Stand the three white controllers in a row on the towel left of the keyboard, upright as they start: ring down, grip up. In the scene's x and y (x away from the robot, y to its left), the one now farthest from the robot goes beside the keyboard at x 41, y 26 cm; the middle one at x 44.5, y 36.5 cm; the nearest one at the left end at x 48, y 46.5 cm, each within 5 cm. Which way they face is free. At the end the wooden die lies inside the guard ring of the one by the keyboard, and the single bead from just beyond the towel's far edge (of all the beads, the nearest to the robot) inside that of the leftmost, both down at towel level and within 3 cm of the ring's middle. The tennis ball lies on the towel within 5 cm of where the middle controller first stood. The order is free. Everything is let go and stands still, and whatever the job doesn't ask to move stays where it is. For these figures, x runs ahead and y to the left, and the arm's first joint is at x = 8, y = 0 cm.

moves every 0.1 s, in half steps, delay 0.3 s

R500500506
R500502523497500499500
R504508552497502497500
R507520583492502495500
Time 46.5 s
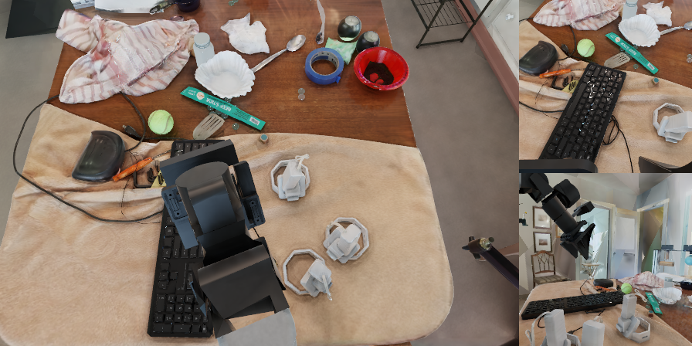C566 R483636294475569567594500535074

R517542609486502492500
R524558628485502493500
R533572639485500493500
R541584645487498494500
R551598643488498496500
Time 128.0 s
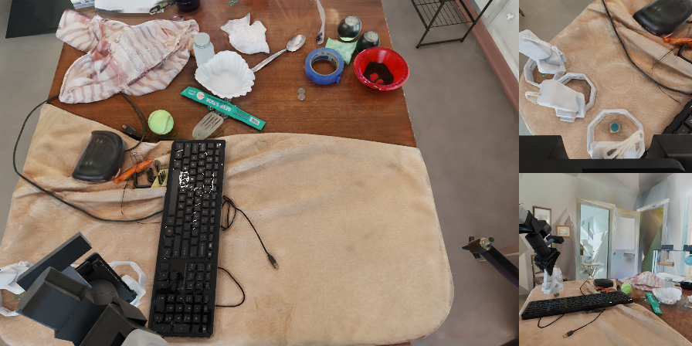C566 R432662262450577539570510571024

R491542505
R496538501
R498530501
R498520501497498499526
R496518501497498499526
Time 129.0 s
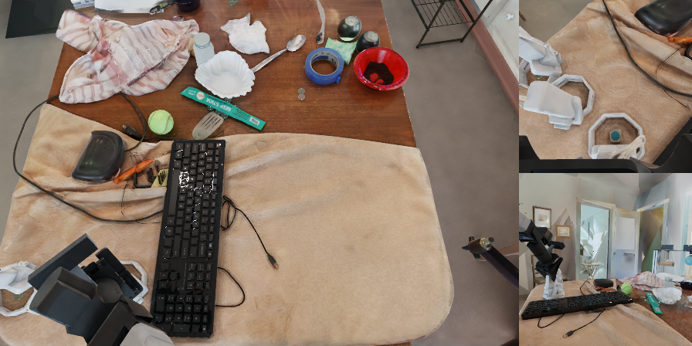C566 R429668263447574541570510571050

R548458452495498493500
R554452444495498493516
R557456440492500490516
R553472448491502488515
R546482457491502486506
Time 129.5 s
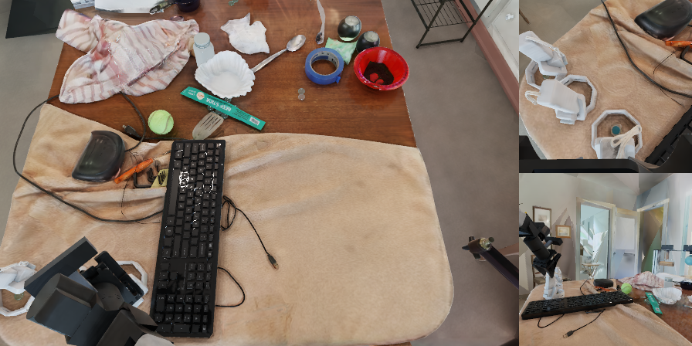C566 R433660260445572542569511572058

R534492472493504488505
R523498483494502489500
R517500487495502491500
R514500491495502493500
R510498492
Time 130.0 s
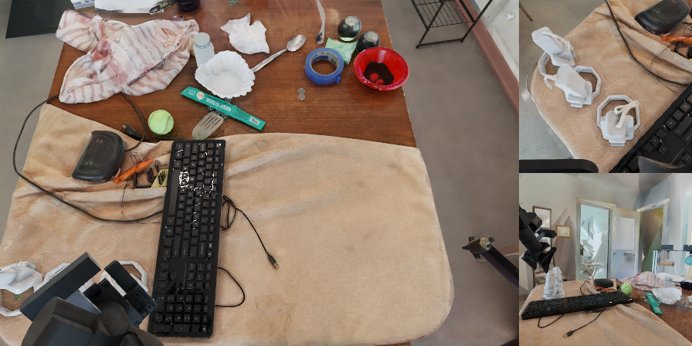C566 R438655254447574540569511572074

R508496493
R506498493
R504500494
R505502496
hold
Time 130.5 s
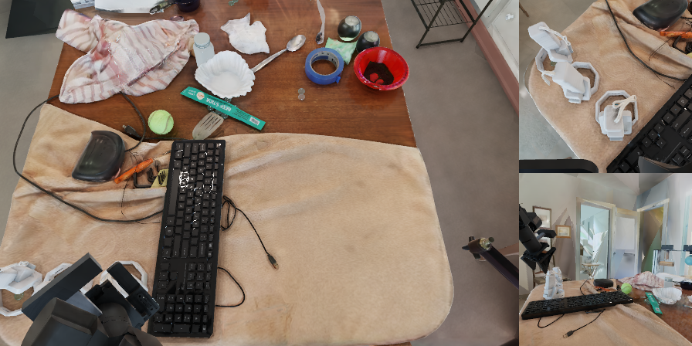C566 R439655253448576540570510571074

hold
hold
hold
R493496509
R481492530504502505500
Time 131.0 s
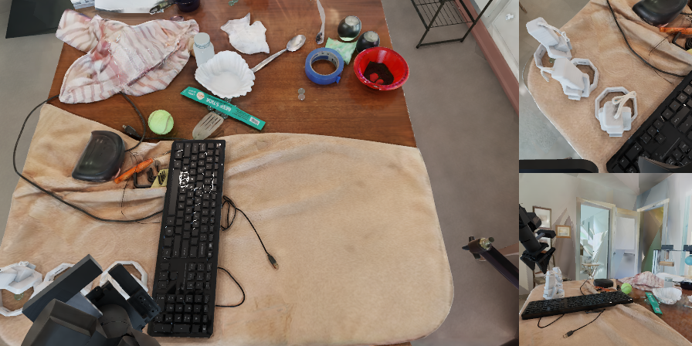C566 R440655252450577539570510571074

R464488565507506506500
R446492606509510507500
R432496649512514510500
R429500682518514513500
R434502713521514516500
R447508735525512516500
R468520751529512515500
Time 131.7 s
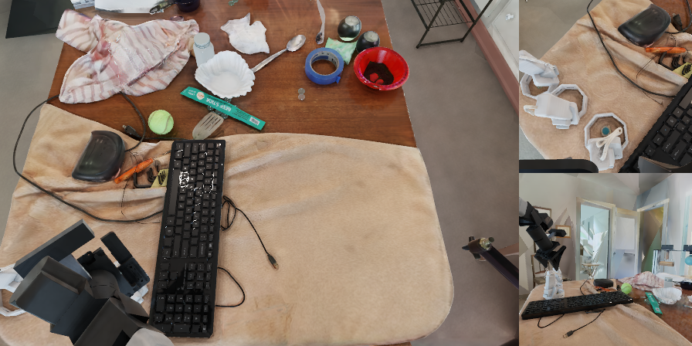C566 R432653272452574547577509563074

R494532757530512512500
R519544749531512510500
R538550732531510508500
R551554705529508504500
R552550673527506503500
